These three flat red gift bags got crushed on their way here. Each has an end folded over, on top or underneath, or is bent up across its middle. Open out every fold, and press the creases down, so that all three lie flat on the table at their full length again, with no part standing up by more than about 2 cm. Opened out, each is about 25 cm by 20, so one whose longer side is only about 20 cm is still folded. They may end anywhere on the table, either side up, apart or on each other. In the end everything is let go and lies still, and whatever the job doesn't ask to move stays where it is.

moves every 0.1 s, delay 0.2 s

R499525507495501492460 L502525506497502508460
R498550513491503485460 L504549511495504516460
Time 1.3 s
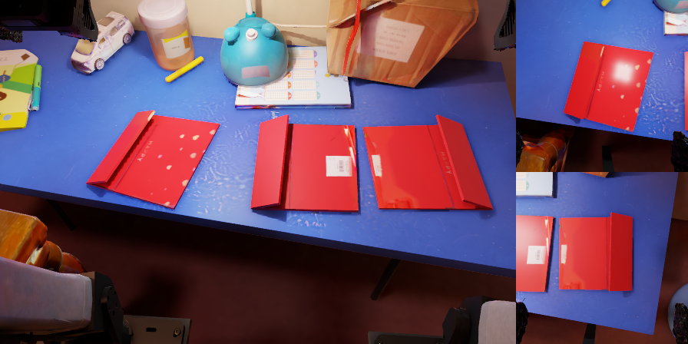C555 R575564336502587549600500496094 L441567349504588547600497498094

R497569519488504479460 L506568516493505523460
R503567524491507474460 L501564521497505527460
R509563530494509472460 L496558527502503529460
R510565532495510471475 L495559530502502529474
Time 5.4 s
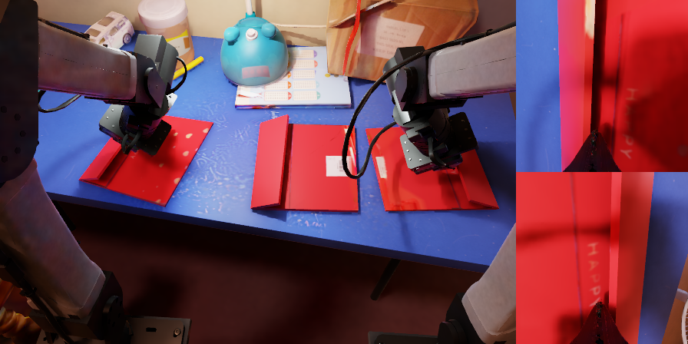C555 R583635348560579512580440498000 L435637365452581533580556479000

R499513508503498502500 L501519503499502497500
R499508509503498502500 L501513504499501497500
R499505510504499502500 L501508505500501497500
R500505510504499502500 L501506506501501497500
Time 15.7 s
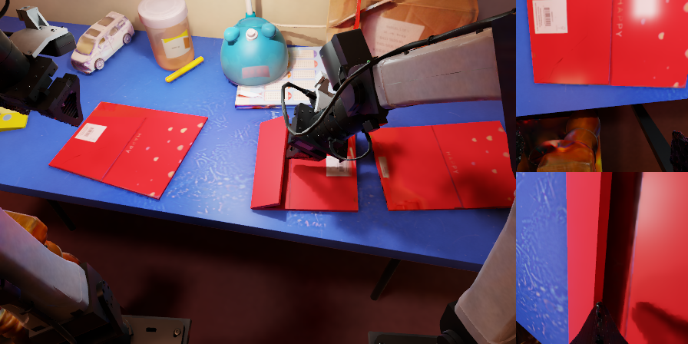C555 R509633353447582520583555496000 L422602349507599515596497473093

R507532499498504498500
R508530497497504497500
R508526496497504497500
R508521496497504497500
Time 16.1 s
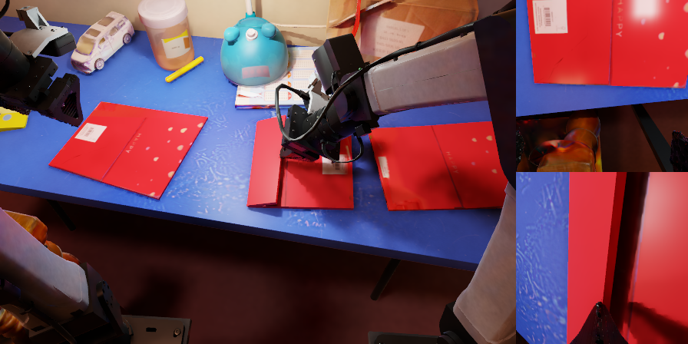C555 R508636355446581522583556497000 L422602349507599515596497473093

R508520496497504497500
R508520496497504497500
R508520496497504497500
R507518496497503497500
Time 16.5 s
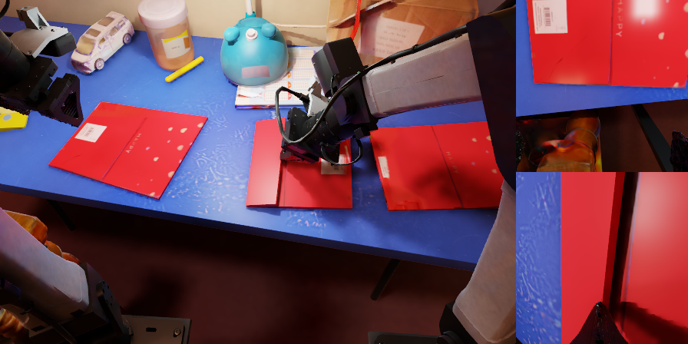C555 R508636355446581523583556496000 L422602349507599515596497473093

R507516495497502498500
R507515494496502497500
R507515494496501497500
R507515494496501496500
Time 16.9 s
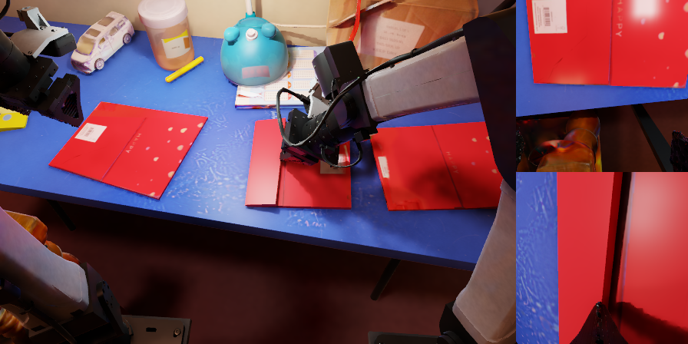C555 R508637355445580524582557495000 L422602349507599515596497473093

R507515494496501496500
R507515494496501496500
R508515494496501496500
R508515494496501496500
R507515494496501496500
R507515494496501496500
R510502497495500498500
R513488500493499501500
R520491498493499504500
R524494499496498509500
R514499498499497509500
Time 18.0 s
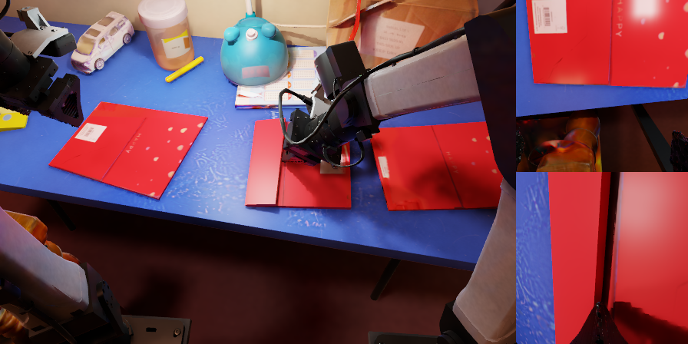C555 R511637355447582521582556491000 L422602349507599515596497473093

R504505494500495507500
R494505494501494506500
R490502499503494505500
R492501498502495504500
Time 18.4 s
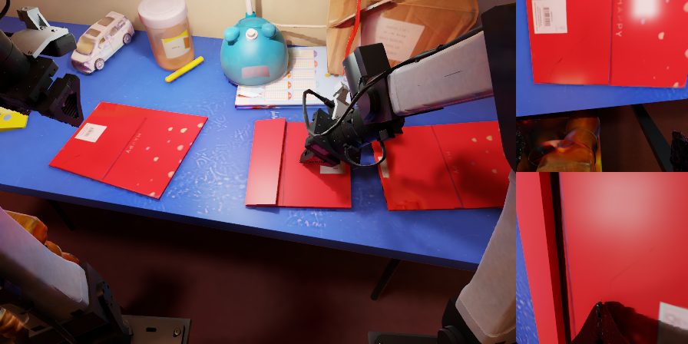C555 R517639355443580521579560488000 L422602349507599515596497473093

R494501497501496503500
R495501496501496502500
R495501496500496502500
R495501496500496501500
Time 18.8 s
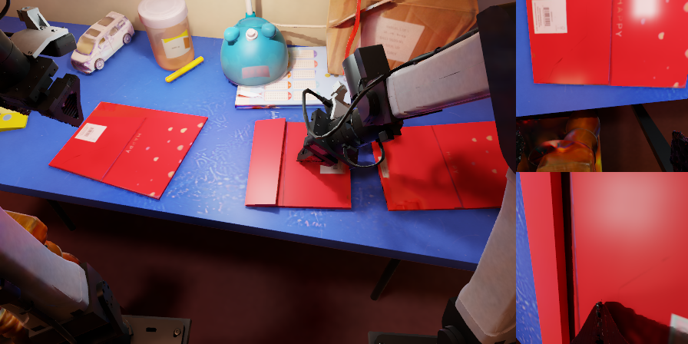C555 R516639356441578521578561489000 L422602349507599515596497473093

R495501495500496501500
R496501495500496501500
R497501495500497501500
R497501496
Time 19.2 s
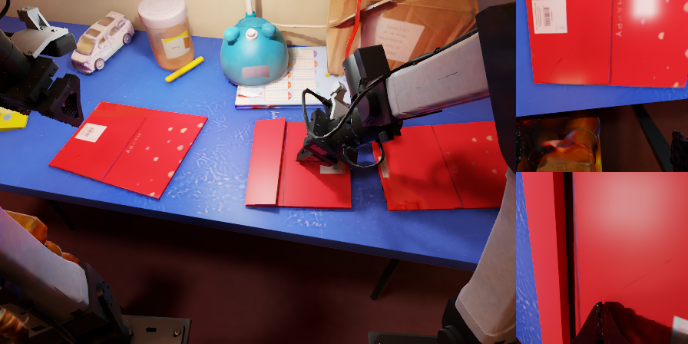C555 R515639356441578521578562491000 L422602349507599515596497473093

R498501496
R499501496
R500501497
R501501497
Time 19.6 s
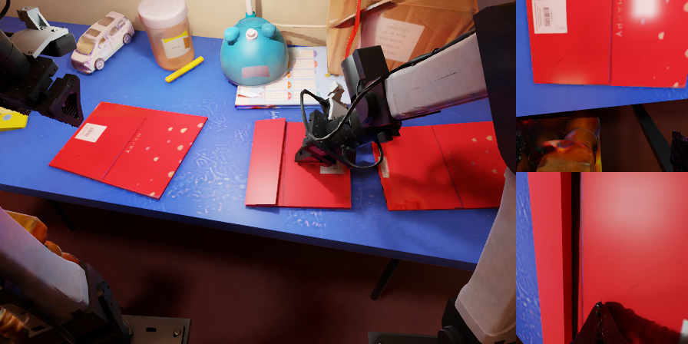C555 R514639356440577521578563493000 L422602349507599515596497473093

R501501498
R501501498
R501501498
R501501498
R501501498
R501501498
R501501499
hold
R499503500
R497505500
R493505500
R490506500
R487506500
R487506501
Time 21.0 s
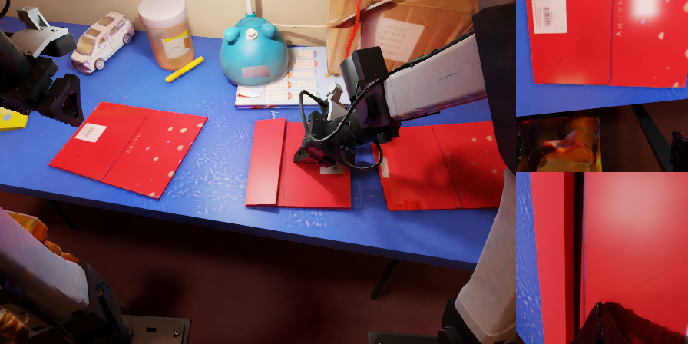C555 R513639355439576520577563494000 L422602349507599515596497473093

R489506503498502499500
R491506504498503498500
R496509502497503497500
R499513499496503495500
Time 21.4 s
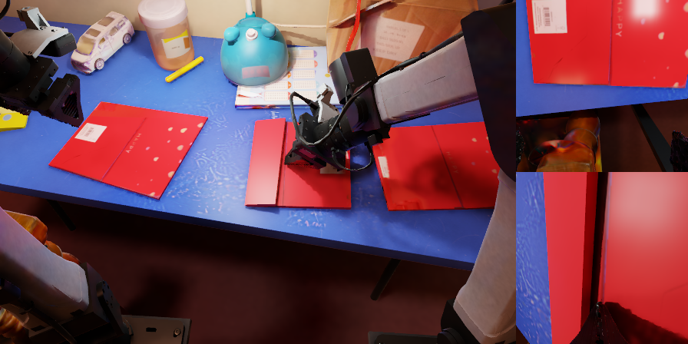C555 R509639354438576519577564495000 L422602349507599515596497473093

R503511501497504495500
R503511501497503495500
R502511501497503496500
R502511501497503496500
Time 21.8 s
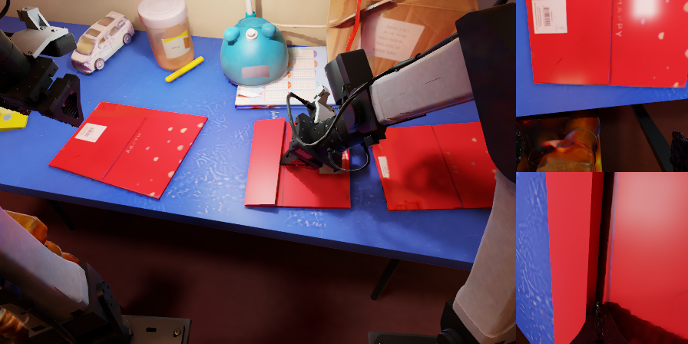C555 R508639354438576519576564495000 L422602349507599515596497473093

R502511501497503496500
R502511501497503496500
R502511501497503496500
R502511501497503496500
R502511501497503495500
R502511501497502496500
R502511501497502496500
R502511501497502496500
R503511501497503495500
R495504500497503493538
R487497499497502492538
R500500500500500500527
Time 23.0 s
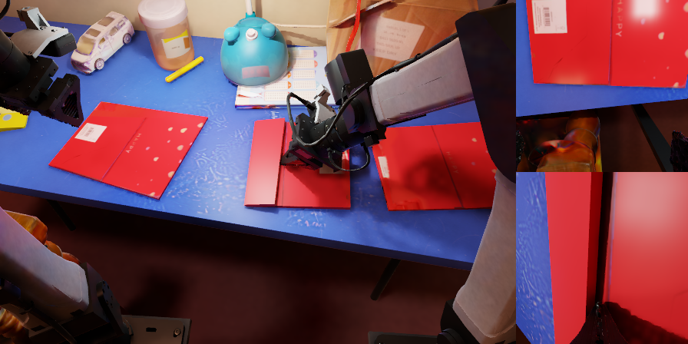C555 R508638355437575519576565494011 L422602349507599515596497473093

R500500500500500500500
R504501500
R503501499
R505501500
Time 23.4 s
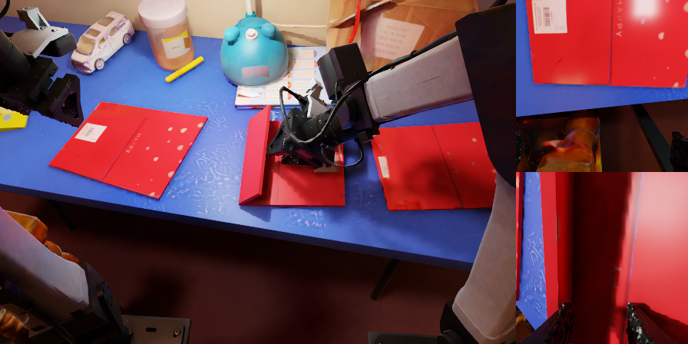C555 R505636355435573520574567498037 L422602349507599515596497473093

R504501500
R501503501497503497493
R498506502495506494493
R499509501495506488500
R500511500494505483500
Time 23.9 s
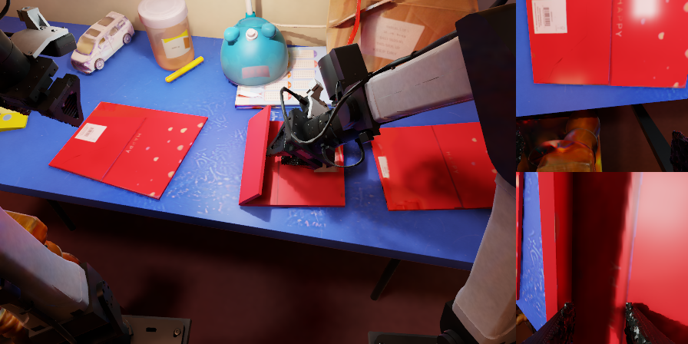C555 R505636355435574519575566496031 L422602349507599515596497473093

R501512499494504478500
R503513499494504475500
R505512499495504473500
R506512500495504472500
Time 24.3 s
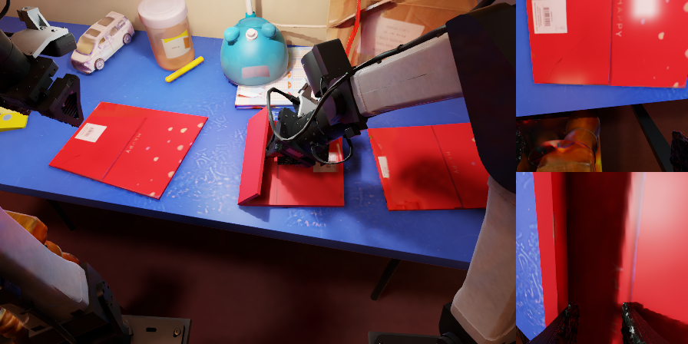C555 R503637355447583518583555495030 L422602349507599515596497473093

R508511499496504478500
R509510499496504485500
R510509499497504490500
R509509499497504492500
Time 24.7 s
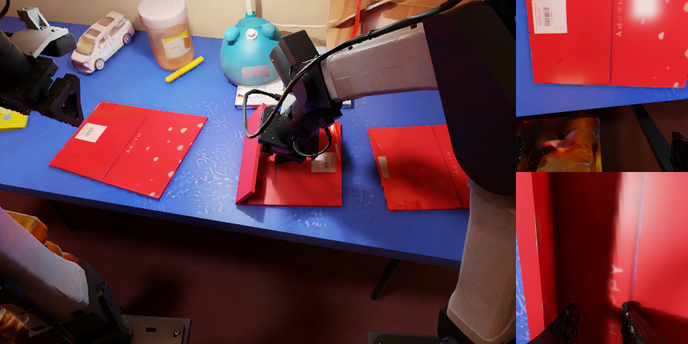C555 R501637355461591517591540494030 L422602349507599515596497473093

R509509498497504493500
R509508499497504493500
R509508499497504494500
R509508498497503494500
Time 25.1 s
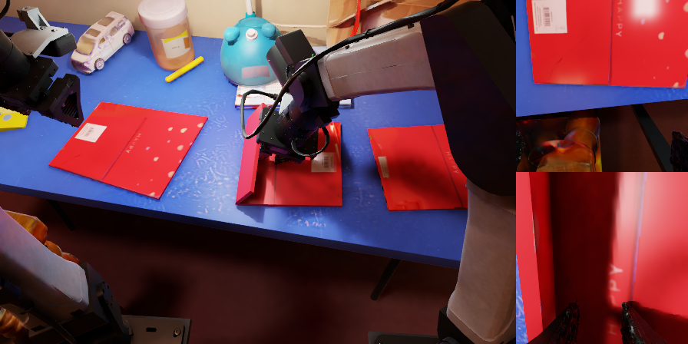C555 R501638355463591517592539494030 L422602349507599515596497473093

R509508498497503494500
R509508498497503494500
R509508498497503494500
R509508498497503495500
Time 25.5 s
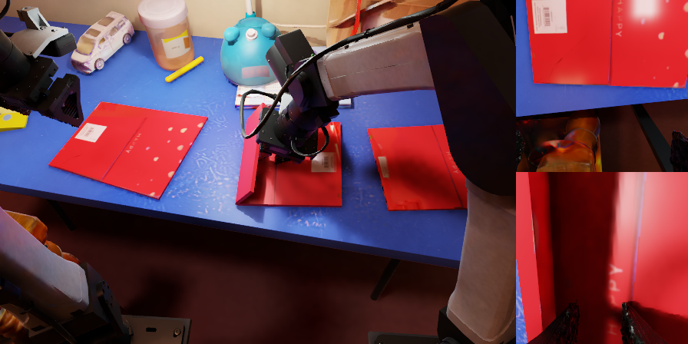C555 R501638355463592517592538494030 L422602349507599515596497473093

R509508498498503495500
R509508498498503495500
R498504497497504490540
R486501496496505486540
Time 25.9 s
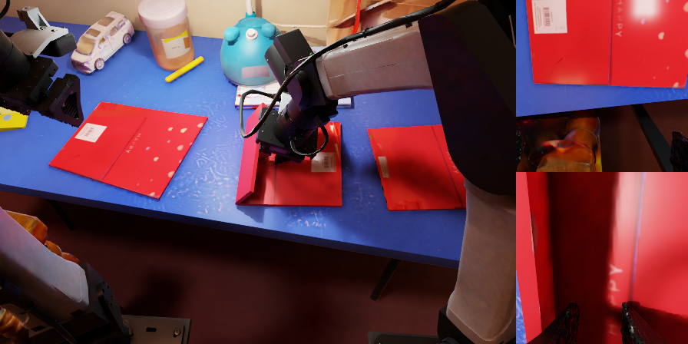C555 R501638355464592516592538494030 L422602349507599515596497473093

R494509494494505478540
R506516492493505475526
R509519491493504475517
R514522490492503473500
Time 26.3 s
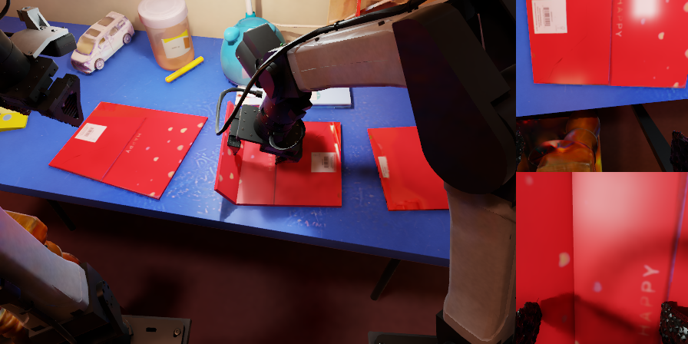C555 R494636355476596516597525493090 L422602349507599515596497473093

R512524491492503475500
R509525492493502477500
R508521494495502484500
R506517495496502489500
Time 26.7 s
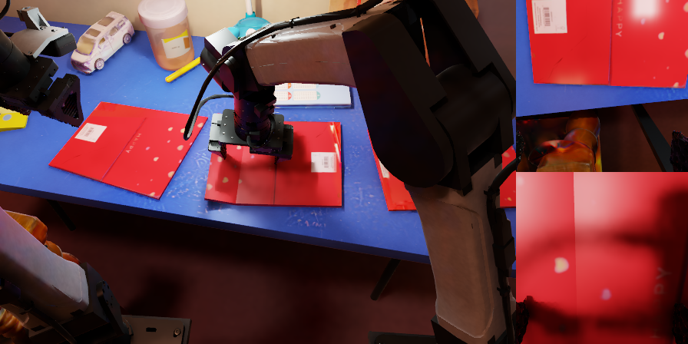C555 R493639356498599514600504493094 L422602349507599515596497473093

R506515496496502494500
R506515495496502495500
R506515496497502496500
R506515496497501496500
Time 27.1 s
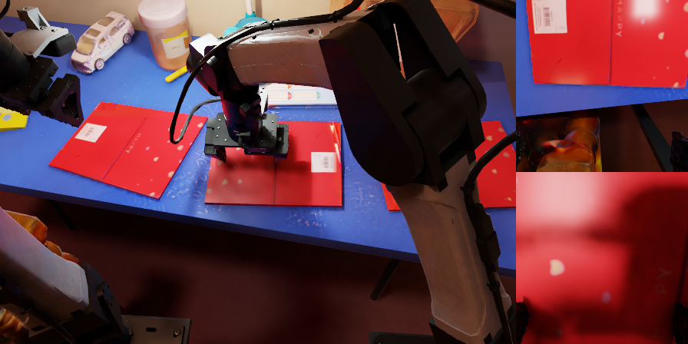C555 R493639355503599513600498492094 L422602349507599515596497473093

R506515496497501496500
R506515496497501496500
R506515496497501496500
R506515496497501496500
R506515496497501496500
R506515496497501496500
R506515496497501496500
R506515496497501496500
R506515496497501496500
R505493498498501498500
R505471501499501500500
R510449497
R513429496
R522416492504501505500
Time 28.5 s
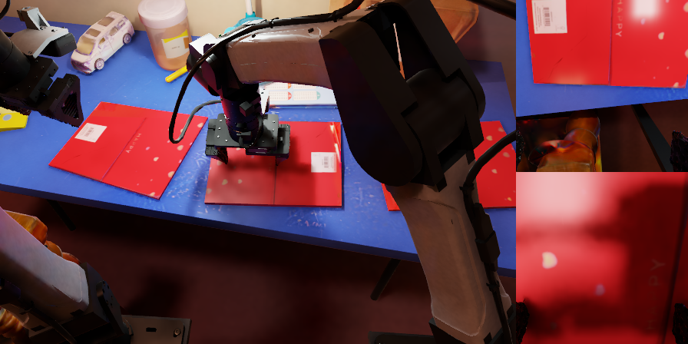C555 R495637353507599508599493492094 L422602349507599515596497473093

R534406487507500507500
R540414487508500507500
R543432485506500506500
R528460490504499504500
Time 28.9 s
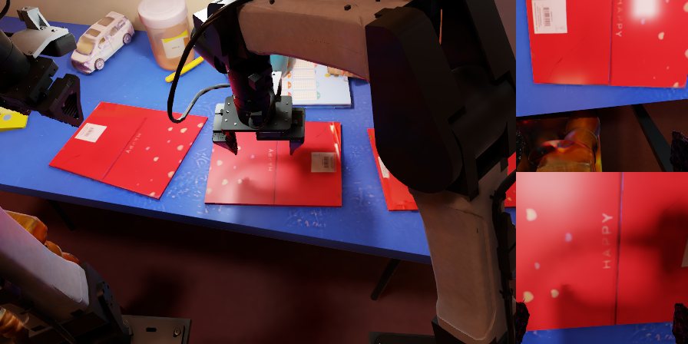C555 R504617348507599508599494491094 L422602349507599515596497473093

R514477496503498503500
R503483502504498504500
R500482505506498505500
R499482506506499506500
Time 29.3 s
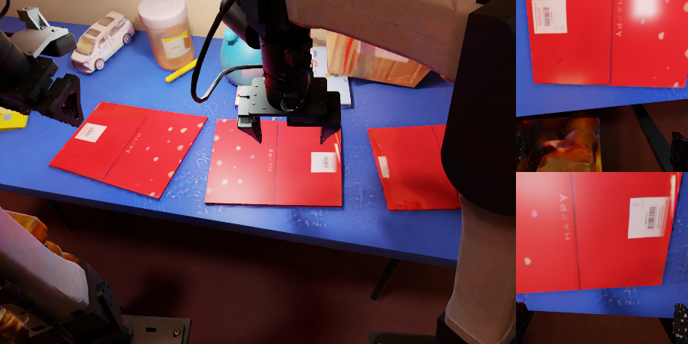C555 R511612344508599507599493491094 L422602349507599515596497473093

R499482506506499506500
R498482506506499506500
R498484506505499505500
R496491505504500504500
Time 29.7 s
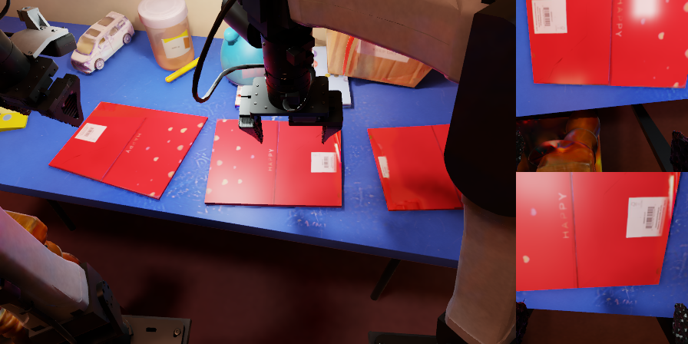C555 R512610344507599508599494492094 L422602349507599515596497473093

R496497505502500503500
R496500505
R496500504
R497500504
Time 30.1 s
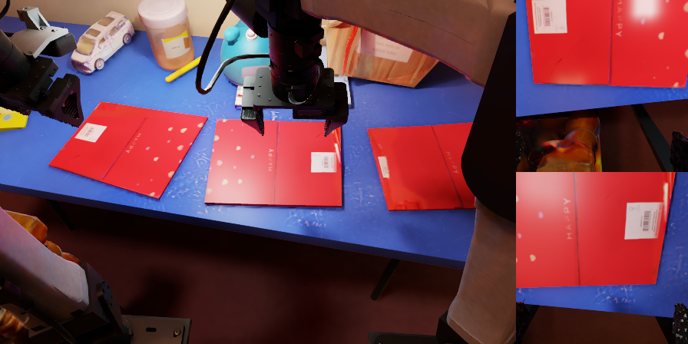C555 R512607345505599510600496492094 L422602349507599515596497473093

R497500503
R498500502
hold
hold
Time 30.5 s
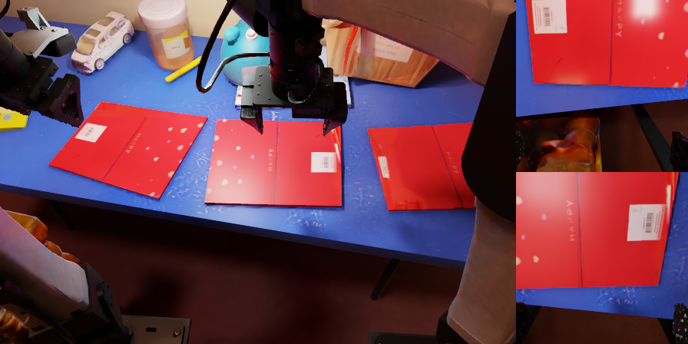C555 R511607345504599511600497492094 L422602349507599515596497473093

hold
hold
hold
hold
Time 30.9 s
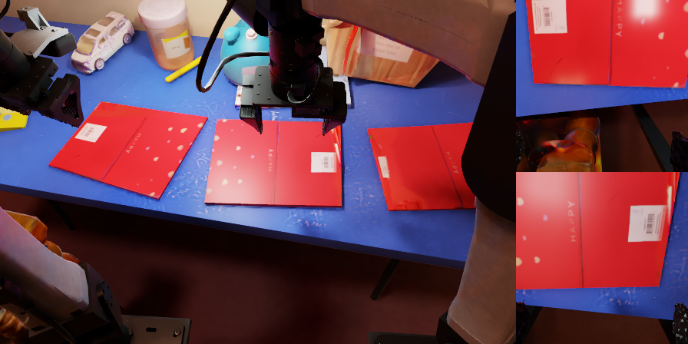C555 R511607345503599511600497492094 L422602349507599515596497473093

hold
hold
hold
hold
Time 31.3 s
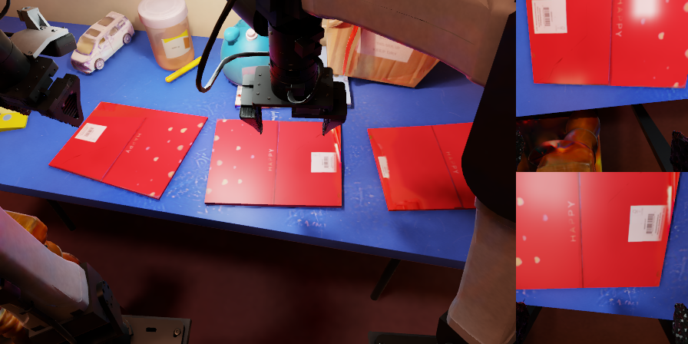C555 R511607345503599511600497492094 L422602349507599515596497473093

hold
hold
hold
hold
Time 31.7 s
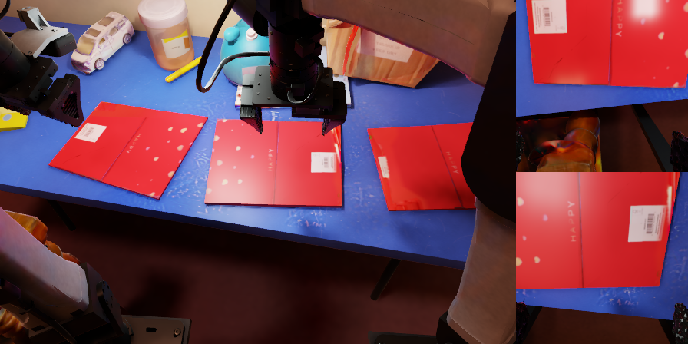C555 R511607345503599511600497492094 L422602349507599515596497473093

done
